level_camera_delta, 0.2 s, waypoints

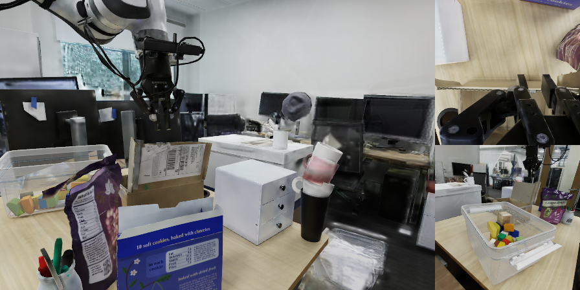R -130 87 613, 17 96 -23, -82 0 -57, 23. Camera 377, 1 21 98, 100 -4 0

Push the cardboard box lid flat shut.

R520540488507497506501
